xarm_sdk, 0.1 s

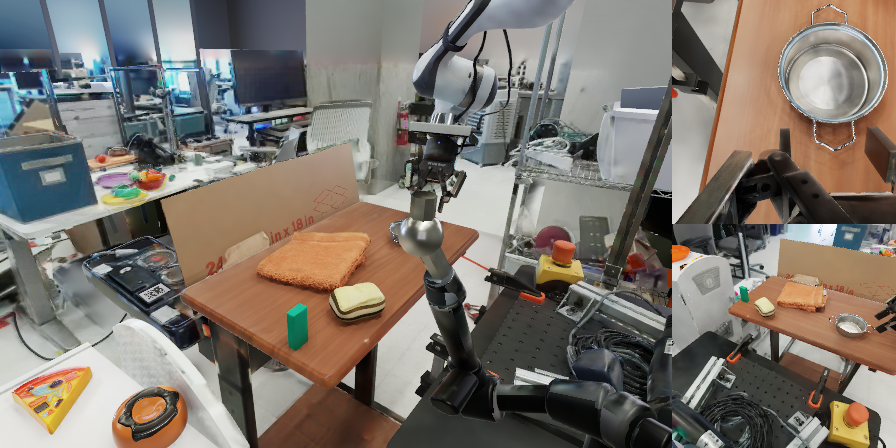R 553 -191 63, -11 55 -83, 98 21 0, 57. Camera 157 597 392, 60 -69 -40, -76 -65 0
arm.set_servo_cartesian([552.9, -191.1, 63.5, 179.7, -34.0, 102.4])
arm.set_gripper_position(551)

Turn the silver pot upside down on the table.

arm.set_servo_cartesian([562.0, -188.8, 68.2, 180.5, -36.0, 100.8])
arm.set_gripper_position(559)
